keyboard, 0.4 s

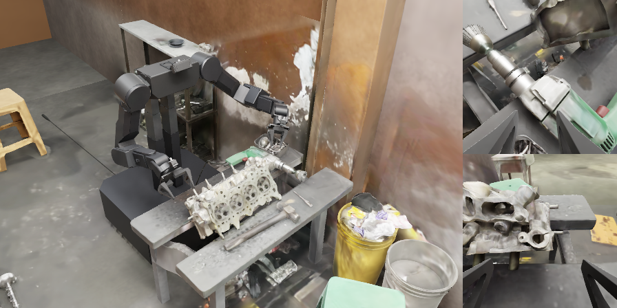R -200 1102 1338, 62 38 -69, -75 2 -66, 99. L 215 1106 1697, -14 71 -70, -98 -19 0, 41. Camera 1219, 0 56 83, 100 0 0

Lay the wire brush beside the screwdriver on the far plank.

L> a35 f5 w78 i11 e8 l16
